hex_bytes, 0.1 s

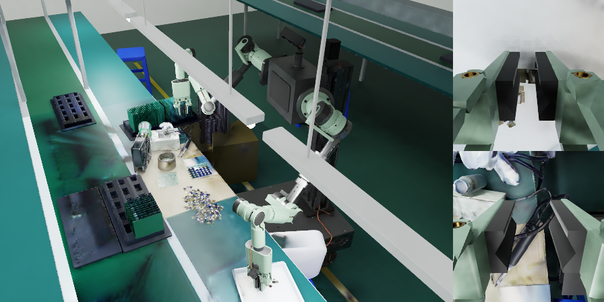R -251 1114 2034, 0 100 2, 94 -1 34, 25. L 124 1252 945, 6 100 -5, -79 8 60, 11. Camera 1282, 0 56 83, 100 0 0

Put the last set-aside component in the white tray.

800800800800800800A3D8017FD7FC800800800BD6
